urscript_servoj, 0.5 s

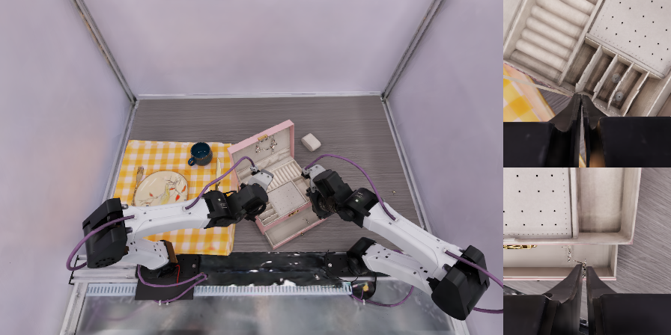R joints 39 52 35 -41 6 9, 169 -179 89, 47 26 -85, 48 -88 0, 4. L joints -67 78 49 -23 -23 -26, 174 24 104, 58 -37 -73, -54 -84 -1, 0. Camera -168 20 947, 50 1 -87, 0 -100 -1
servoj([0.6812, 0.9154, 0.6186, -0.7122, 0.0962, 0.1638]) # right
rq_move(245) # right
servoj([-1.1773, 1.3611, 0.8532, -0.4073, -0.3964, -0.4590]) # left
rq_move(255) # left

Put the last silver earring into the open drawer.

servoj([0.6790, 0.9241, 0.5644, -0.6321, 0.0929, 0.1606]) # right
rq_move(255) # right
servoj([-1.1733, 1.3671, 0.8447, -0.4100, -0.3813, -0.4580]) # left
